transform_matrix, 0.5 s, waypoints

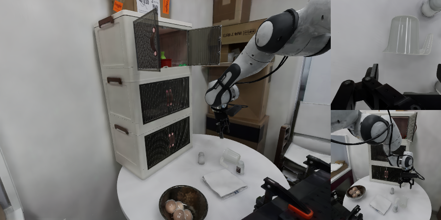R 652 -240 160, -17 -13 -98, -37 93 -6, 84. Camera 22 472 612, 86 -43 -29, -46 -88 -5
matrix: -0.914 -0.367 -0.174 0.652 -0.347 0.928 -0.131 -0.240 0.209 -0.060 -0.976 0.160; gripper: 0.084

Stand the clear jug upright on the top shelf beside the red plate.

matrix: -0.933 -0.294 -0.207 0.636 -0.287 0.956 -0.063 -0.243 0.216 0.000 -0.976 0.129; gripper: 0.087
